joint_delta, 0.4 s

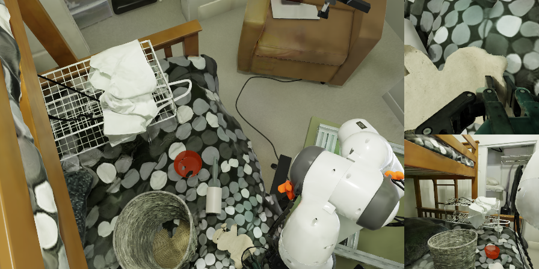R joints 43 34 31 -127 -55 113 51, 210 365 83, 39 -50 -77, -78 26 -57, 17. Camera 375 421 1291, 13 -34 -93, -94 -35 0

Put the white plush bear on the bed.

R502518497507486501511483
